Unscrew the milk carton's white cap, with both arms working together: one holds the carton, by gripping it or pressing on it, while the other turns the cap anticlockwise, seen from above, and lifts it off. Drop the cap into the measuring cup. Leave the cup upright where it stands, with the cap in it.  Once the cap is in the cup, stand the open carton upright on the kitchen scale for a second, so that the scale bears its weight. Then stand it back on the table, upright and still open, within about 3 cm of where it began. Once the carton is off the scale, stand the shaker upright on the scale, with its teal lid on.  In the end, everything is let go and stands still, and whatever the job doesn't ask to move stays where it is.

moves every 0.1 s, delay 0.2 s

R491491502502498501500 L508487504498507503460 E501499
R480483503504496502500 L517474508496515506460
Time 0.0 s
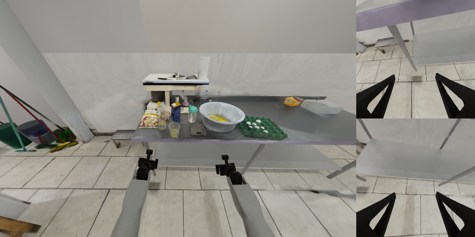C535 R587690361508564576599487501089e576654211 L443680367492559580599517498089e445653216 E500536

R475478504505495502500 L517464512497519509468
R473478504505495502500 L509457517499517510488
R474479504504496502500 L507458516498516510500
R475478504504496503500 L512461514497518510500
R474478504505495503500 L515462513497518510500
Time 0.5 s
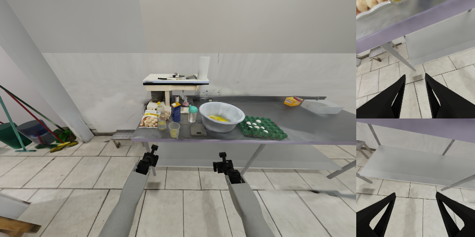C535 R578680363501559581599489507089e576654211 L453667371506565576592526470043e430649225 E500536

R474478504505495503500 L511460514497517510500
R474477504505495503500 L510458516497517510500
R474476505505496503500 L510458516498517509500
R474476506505496503500 L510458516498516509500
R473476506505495503500 L513460514497517509500e484473542
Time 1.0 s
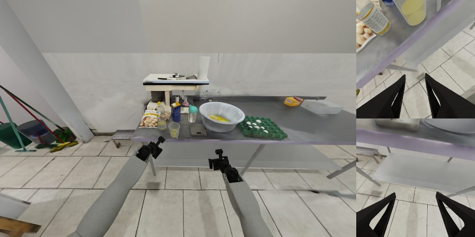C535 R567669365492553584599493514089e575654211 L463651375520572566572535440043e411638242 E500536

R473476505505495503500 L515460515497517509500
R475476505506496502500 L515460515497517509500
R474476505505496502500 L512458516497518510500e482458548
R473477505505495503500 L513455517497519511500e487455550
R474475505505495503500 L516452518496521511500e492453552
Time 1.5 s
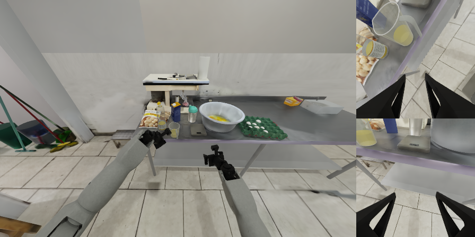C535 R555658367484546587598495521089e573654213 L472637379527579554548538421043e404625261 E500536

R476475505505495503500 L519450517496522511500e497451554
R475476505505495503500 L519447518495524512500e502450555
R474475506505496503500 L520445518495525513500e507448556
R474475505505496502500 L521442519495526513500e513446557
R473475505506495503500 L524440519495527513500e517443557
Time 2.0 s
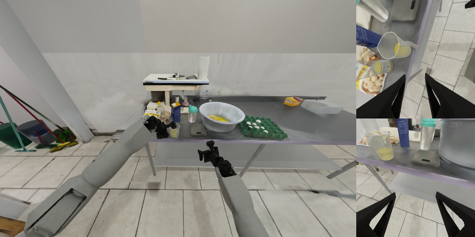C535 R544647370475538589596498528089e571654217 L479623383530586542520537409043e403611277 E500536

R474475505506495503500 L526439519494527514500e521439557
R476477505505496503500 L526438519494528514500e524435556
R473475505505495503500 L527436519494529515500e528431555
R473474505505495503500 L527434520494530515500e531428554
R475474505505496502500 L529432519494530515500e536424552
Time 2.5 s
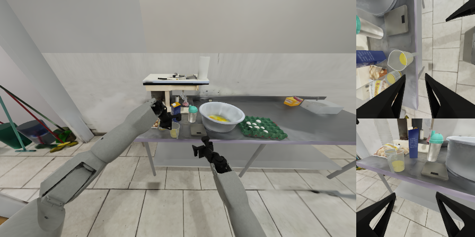C535 R532636372466530589593499536089e569654222 L487609388528592528490532406043e408595293 E500536

R475474505505496503500 L529431520494531515500e540421550
R473475505506495503500 L530429520494531515500e545419547
R474475505506495503500e499498515 L530428520494532516500e550417544
R484484503503497502500e501499510 L523441516495525512500e541433533
R494495502 L517453512497518509500e531449523
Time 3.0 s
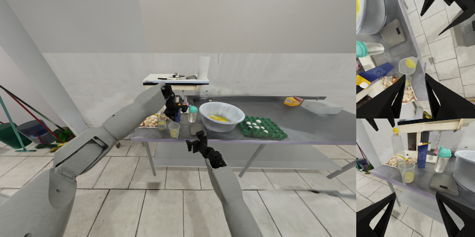C535 R520624374458520588590500543089e566654227 L496595393522597513458522412043e418577306 E500536

R502501502 L510466508499510506500e520466514
R501502501 L504480505501503502500
R500503500 L499495501
R500503500 L495505500
R500502500 L496505499
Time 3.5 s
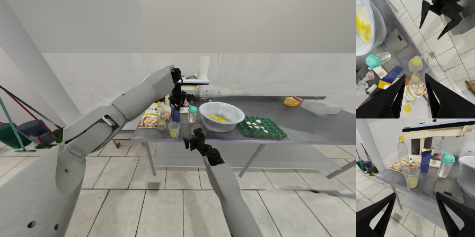C535 R518621375456518588589500545089e566653229 L502580396516598510443517420043e426563313 E500536

L496502500
L497501500
hold
hold
B505501500
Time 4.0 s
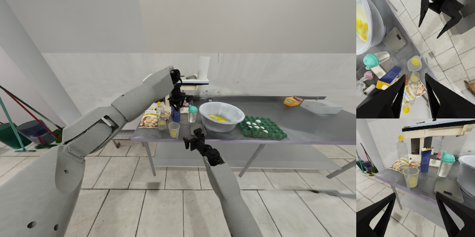C535 R518621375456519588590501544089e566653230 L500582396516598509443517419043e426563313 E500536

B510502500
B514503500
B518504500
B519504500
B519504500
B520504500
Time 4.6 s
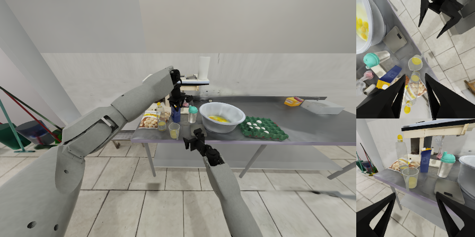C535 R519623373455519587589501546089e570655228 L501583394516598509445516418043e428565309 E500536

B520504500
B520505500
B520505500
B520505500
B519504500
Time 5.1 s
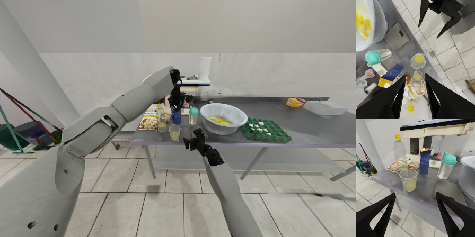C535 R517623374456519588589501545089e566655229 L499584395516598509444516419043e425565312 E500536

B519504500
B519504500
B519505500
B520505500
B520505500
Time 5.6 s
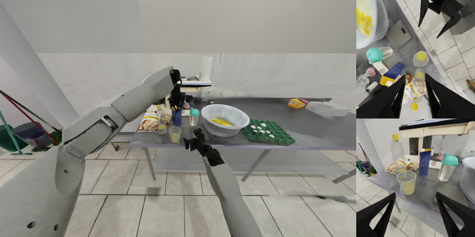C535 R520623375455519588589501545089e570655230 L502583396516598509444516419043e428565312 E500536

B520505500
B520504500
B520504500
B520504500
B520504500
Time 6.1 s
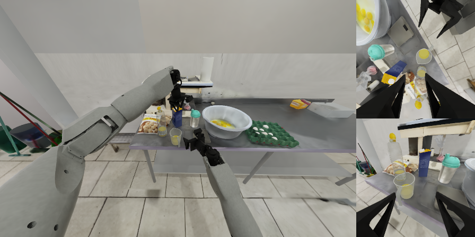C535 R518625373457519588590501544089e565657228 L501586395516598509443516420043e425567312 E500536

B520505500
B519505500
B519505500
B519505500
B520504500
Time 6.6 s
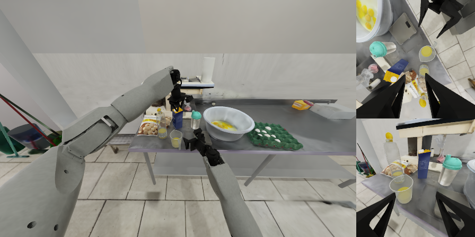C535 R521623373456519588590501544089e569655228 L503583394516598509443516419043e429565311 E500536

B520504500
B520504500
B520505500
B520505500
B520505500
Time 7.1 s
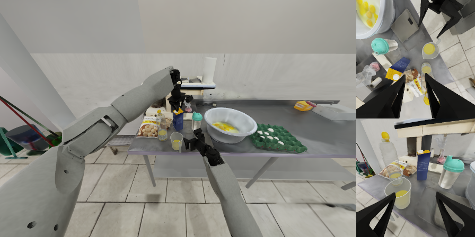C536 R519622374456519588589501545089e568654229 L502583395516598509444516419043e427564312 E500536

B520505500
B520504500
B519504500
B519504500
B519504500
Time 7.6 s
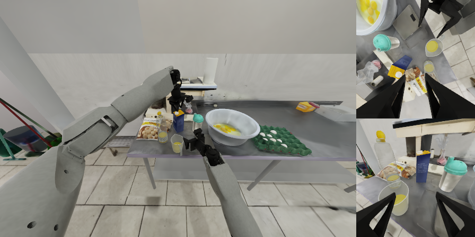C535 R519623376454519587589501546089e570655232 L501584397516598509445516418043e428565312 E500536

B520505500
B520505500
B520505500
B520505500
B520504500
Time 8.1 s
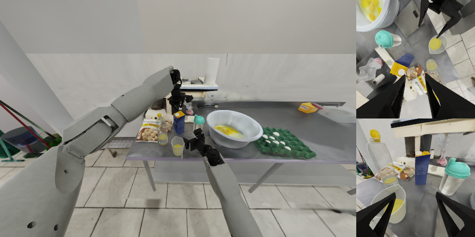C535 R518623376456519588590501544089e567655230 L501584397516598509443516419043e426565314 E500536

B520504500
B520504500
B519505500
B519505500
B519505500
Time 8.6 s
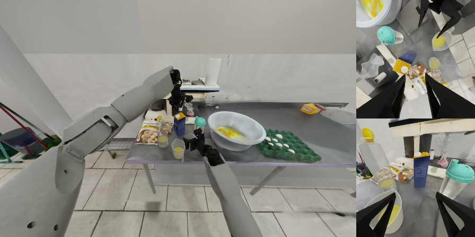C535 R518625374456519588589501545089e567656229 L500585395516598509444516419043e426566312 E500536

B520504500
B520504500
B520504500
B520505500
B520505500
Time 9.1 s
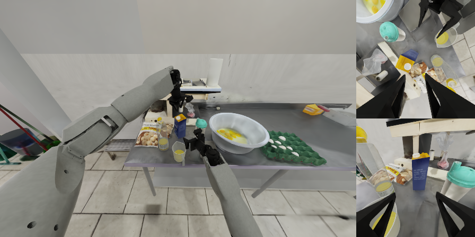C535 R519625376455519587589501545089e569657231 L501585397516598509444516419043e427567313 E500536

B520505500
B519505500
B519504500
B519504500
B520504500
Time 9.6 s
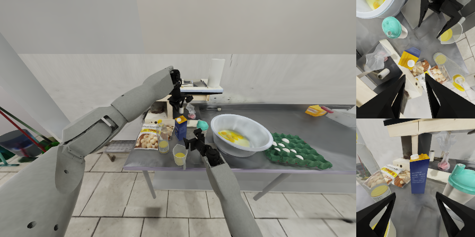C536 R522625374456519588590501545089e571657229 L505586395516598509444516419043e430567312 E500536

B520504500
B515504500
B510503500
B505502500
hold
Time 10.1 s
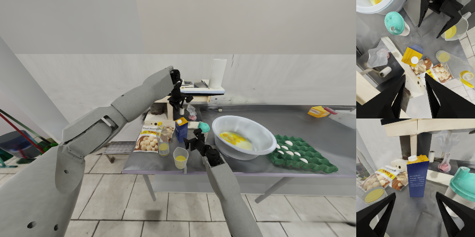C535 R517622372457519589590501543089e563654226 L500583394516598509442516420043e424564311 E500536

hold
hold
R496504510 L501506501501508501500
R491508520 L501513502502516501500
R489510526500499499500 L501518502502519501500e494493499
R487504527 L501520502502518502500e492489499
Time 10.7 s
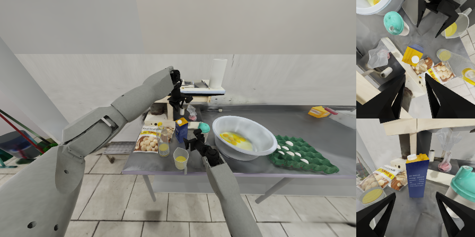C535 R519627377457520588590501544089e567654230 L502585395516598509434517426043e427565312 E500536

R488504527 L498515503503518503500
R489507527 L498503507505518501500
R487508524e501494523 L499506506505518500500
R487506523e503494523 L499513504504518501500e494489499
R490505521 L499516504503518502500e494486500
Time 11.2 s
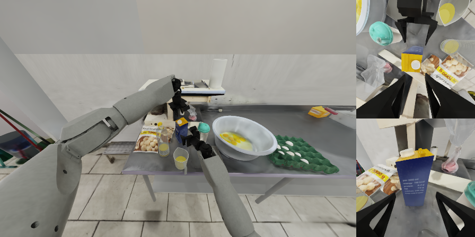C535 R514631389457520588590500544089e564652240 L504594396517598507413518453043e426564312 E500536

R495505520 L496515503503518503500
R494505517 L500503506504517500500
R492504514 L500504505503514501500
R493502511e503496512 L500507503502511501500e499491501
R496499507e507497509 L501504502502506501500e498487501
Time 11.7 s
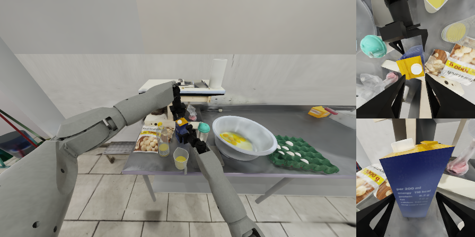C535 R510635398456520588590500545089e564650248 L503603397516598507403517482043e424562311 E500536

R497499506 L499501502502505501500
R501501507 L501495504502506500500
R499502508 L501498503502507500500
R498501507 L500503502502507501500
R497501507 L501504502502507501500e500495500
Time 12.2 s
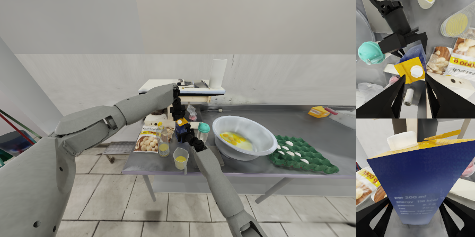C535 R508637401456520588589499545089e564648252 L503606397516598507402516494043e424561312 E500536

R497499505e505497507 L500503502501505501500e500493501
R498498503e506498505 L499500502
R499498501 L501494503
R502498501 L502493502
L502496501
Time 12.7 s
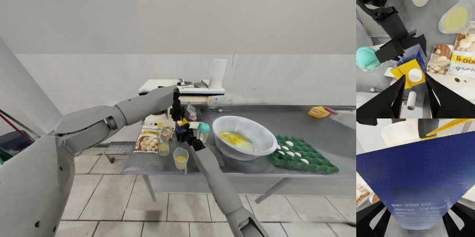C535 R506637402456520588589500545089e565648254 L503609397515599506401515501043e424560312 E500536

L501498501
hold
hold
hold
hold
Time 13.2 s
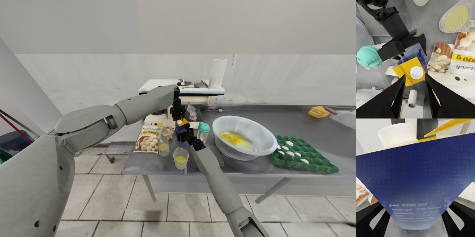C535 R507637403456520588589500545089e565647254 L504608397515599507401515501043e424559312 E500536

hold
R499500500500499500460
R499500500500499500460
R500500501500500500460 L500504501
R500500500500500500460 L500506502
R499500500500500500460 L501509502
R499500500500500500460 L502509501
